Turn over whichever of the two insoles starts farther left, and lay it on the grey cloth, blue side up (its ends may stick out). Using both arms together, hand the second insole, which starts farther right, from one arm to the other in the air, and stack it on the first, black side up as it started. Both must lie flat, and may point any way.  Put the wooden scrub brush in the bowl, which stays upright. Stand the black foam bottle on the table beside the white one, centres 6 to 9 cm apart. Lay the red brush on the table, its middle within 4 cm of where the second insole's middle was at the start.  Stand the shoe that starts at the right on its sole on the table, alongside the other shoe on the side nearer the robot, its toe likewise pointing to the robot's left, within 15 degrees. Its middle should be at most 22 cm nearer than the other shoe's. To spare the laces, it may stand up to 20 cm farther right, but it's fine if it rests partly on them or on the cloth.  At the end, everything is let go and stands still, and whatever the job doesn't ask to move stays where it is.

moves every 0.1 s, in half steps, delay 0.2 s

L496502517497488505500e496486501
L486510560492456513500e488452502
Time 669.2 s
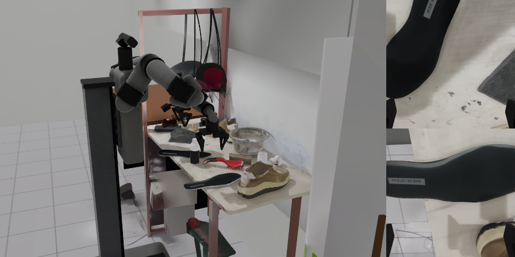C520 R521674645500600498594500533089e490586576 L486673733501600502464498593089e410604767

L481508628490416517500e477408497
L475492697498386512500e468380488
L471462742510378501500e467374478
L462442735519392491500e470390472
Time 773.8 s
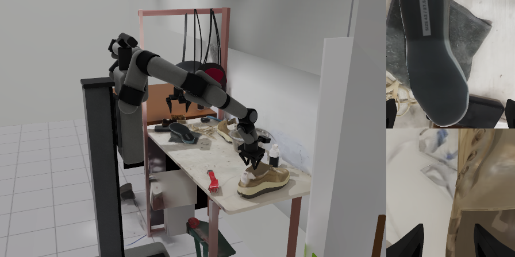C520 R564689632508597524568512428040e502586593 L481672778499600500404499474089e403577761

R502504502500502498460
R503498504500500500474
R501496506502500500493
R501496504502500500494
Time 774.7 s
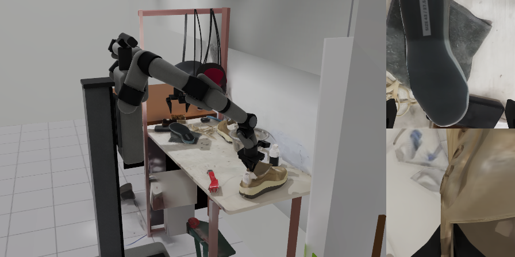C520 R564693632509597523568511427007e502589594 L481672778499600500404499474089e403577761

R532394528
R539384537
R538386541
R534392544
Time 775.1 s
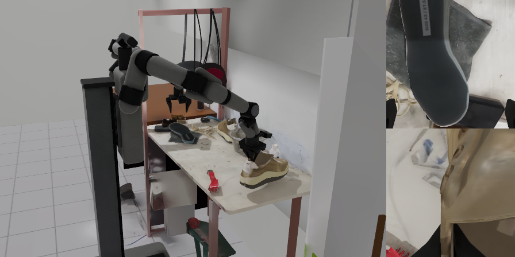C520 R566679635508597522567511427007e502583595 L481672778499600500404499474089e403577761

R536392539
R536390539
R536390539
R529410532
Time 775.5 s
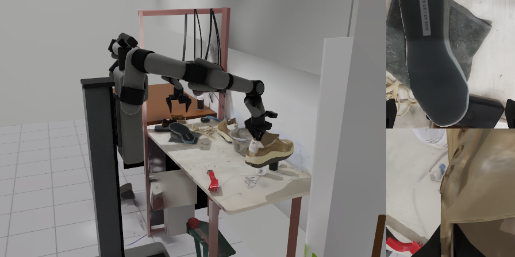C520 R572659642508597523567512427007e502576600 L481672778499600500404499474089e403577761

R522430525
R512464512
R507484505
R504492499
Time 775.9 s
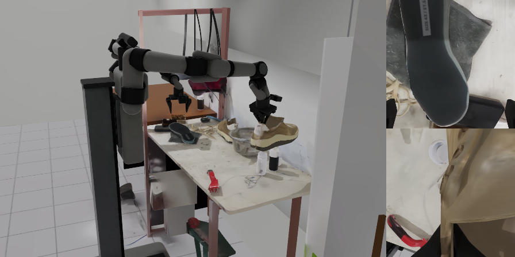C520 R576645648509597523567511427007e503571606 L481672778499600500404499474089e403577761

R504492497
R504492497
R504492497
R504492499
R502494500
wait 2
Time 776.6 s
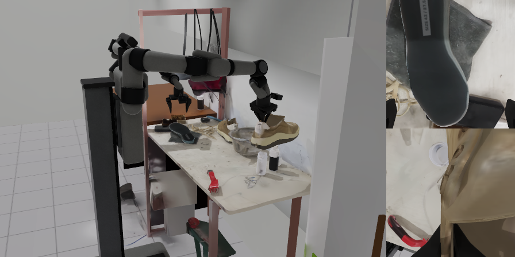C520 R577643648509597523567511427007e503571607 L481672778499600500404499474089e403577761

hold
R498502514500496500494e503502508
R491510554498484500494e510506527
R477520610498468502494e518514554
R456530666498452502494e523520580
R433538701498442502494e522528598
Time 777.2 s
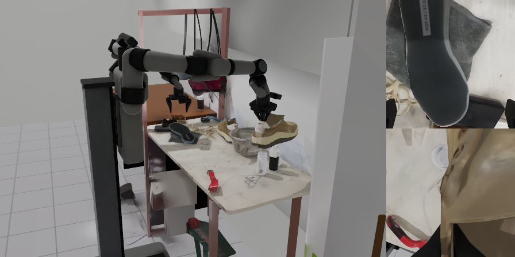C520 R577644650509597522570510429007e503571609 L481672778499600500404499474089e403577761

R409540721498436502494e515532609
R381536731501430504494e506532618
R358528728503428504494e492530620
R345520709502432502494e483528613
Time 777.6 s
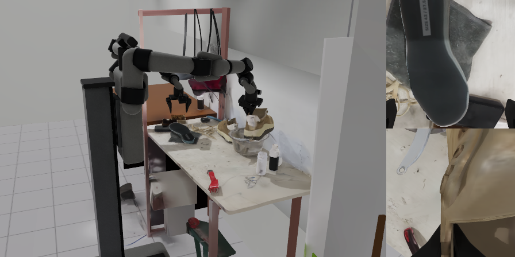C520 R567649685501598521590508458007e507575626 L481672778499600500404499474089e403577761

R345512681502438502494e476524602
R357506645502446502494e473520584
R383502605502460502494e476514562
R426500563502476502494e485508536
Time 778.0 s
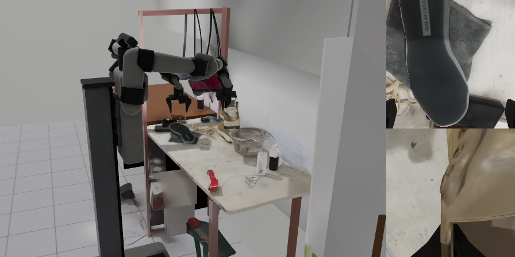C520 R537652730490598519599509507007e504580650 L481672778499600500404499474089e403577761

R469504524502490500494e494506513
R493506505
R500506500
R500506500
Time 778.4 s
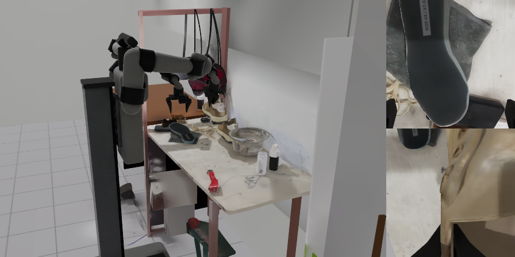C520 R524652741487597518597509522007e501582658 L481672778499600500404499474089e403577761

R500506500
R500506498
hold
hold
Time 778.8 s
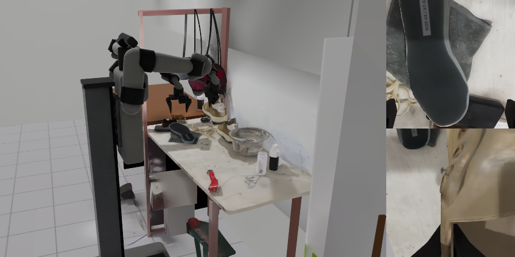C520 R524652741487597519597509522007e501582658 L481672778499600500404499474089e403577761

hold
hold
R500512500
R500524500
R498544500
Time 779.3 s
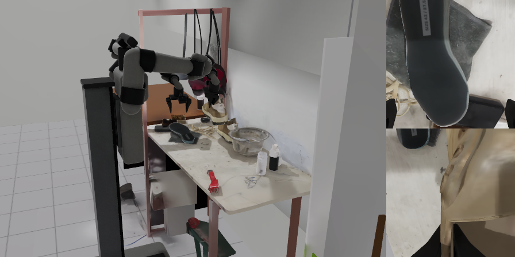C520 R524653741487597519597509522007e501582657 L481672778499600500404499474089e403577761

R500558500
R498564500
R500564502
R500562502
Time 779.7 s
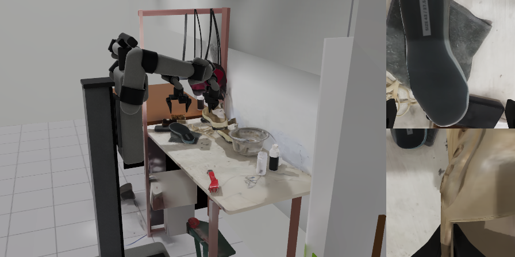C520 R524661741486597519597509522007e502587658 L481672778499600500404499474089e403577761

R500562502
R498562502
R498562502
R496562503
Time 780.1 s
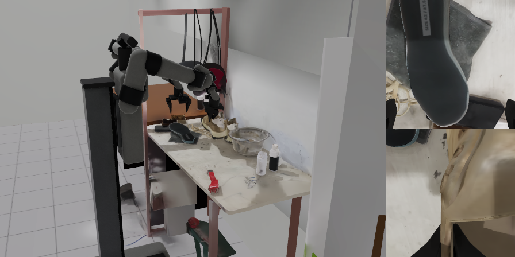C520 R524674741486597519597509522007e502595659 L481672778499600500404499474089e403577761

R497560505
R497554505
R496546503
R497530505
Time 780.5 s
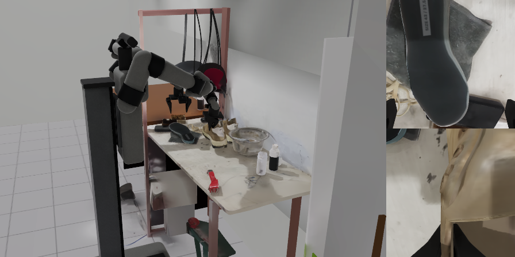C520 R524686741486597519597509522007e501601661 L481672778499600500404499474089e403577761

R497518505
R499506504500500500524
R499502504500500500524
R500500502498500500519
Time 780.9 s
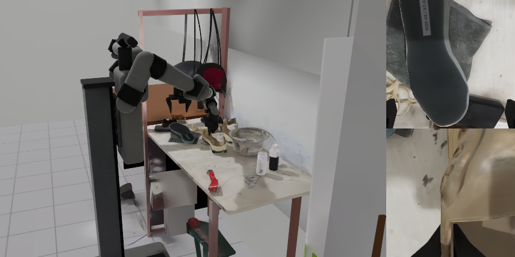C520 R524692741486597519597510522009e500605662 L481672778499600500404499474089e403577761

hold
hold
hold
hold
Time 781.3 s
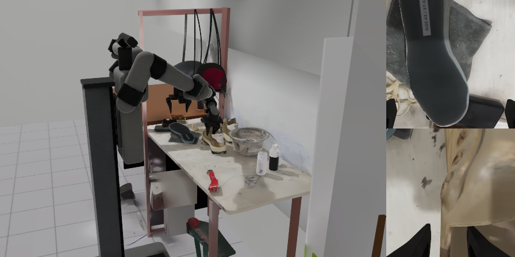C520 R524692741487597519597509522029e499605663 L481672778499600500404499474089e403577761

R498484498
R500466498
R496438503
R502424498
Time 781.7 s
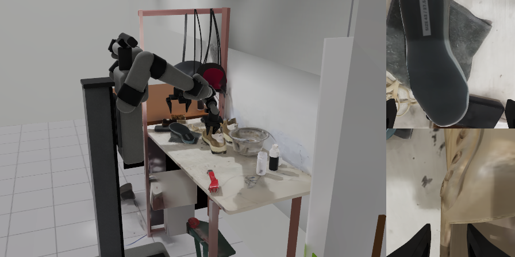C520 R524690741487597518597509522029e500603663 L481672778499600500404499474089e403577761

R504414497502500500540
R503414495500500500540
R503432495500500500540
R504448497500502500527
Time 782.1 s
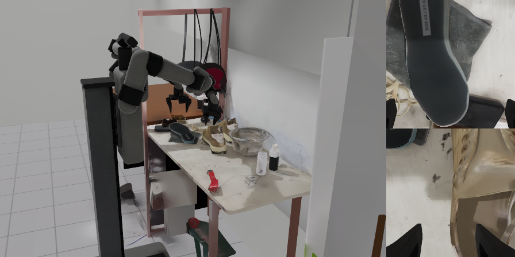C520 R523675742486597519597509523053e501596660 L481672778499600500404499474089e403577761

R499476496500502500516
R497494496500500500506
hold
hold
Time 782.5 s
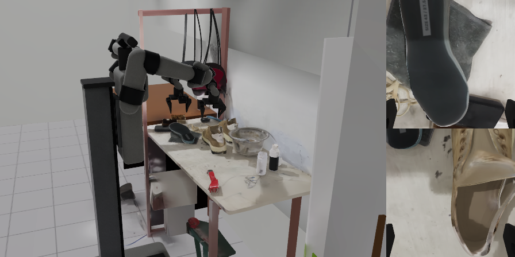C520 R524667742487597519597508522088e502591659 L481672778499600500404499474089e403577761

hold
hold
hold
hold
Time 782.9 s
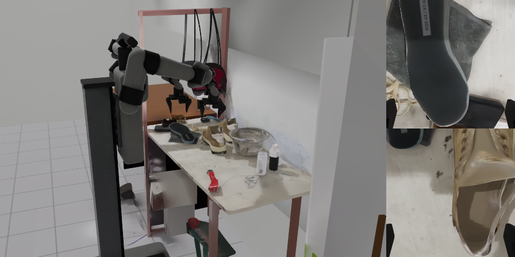C520 R523667742487597519597509523089e502591659 L481672778499600500404499474089e403577761

hold
hold
hold
hold
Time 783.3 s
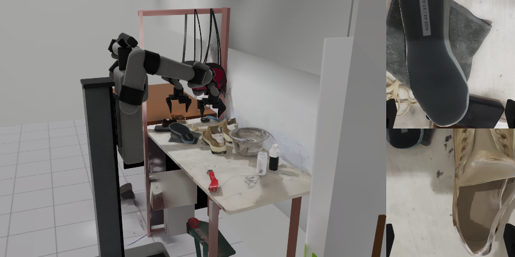C520 R523667741487597519597509523089e502591658 L481672778499600500404499474089e403577761

hold
hold
hold
hold
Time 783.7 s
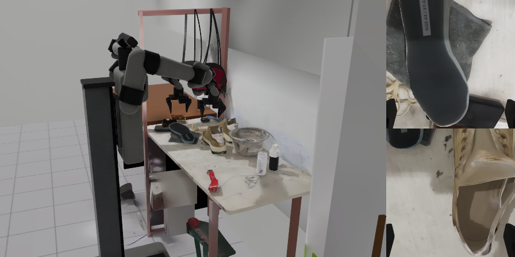C520 R523667741487597519597509523089e502591658 L481672778499600500404499474089e403577761

done
